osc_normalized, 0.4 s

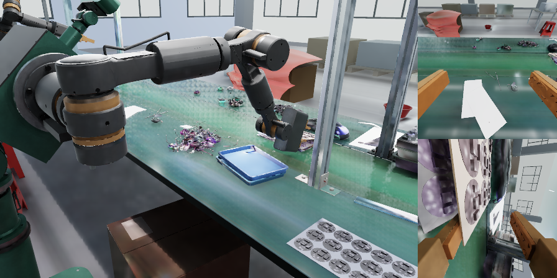R 782 -294 65, 93 5 -36, 36 2 93, 40. L 321 495 366, 93 -1 -36, 0 -100 1, 72. Camera -172 -891 479, 59 71 -38, 77 -64 0

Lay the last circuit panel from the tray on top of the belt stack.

[0.036, -0.012, 0.025, -0.011, 0.101, -0.008, -1.00, 0.000, 0.000, 0.000, 0.000, 0.000, 0.000, -1.00]
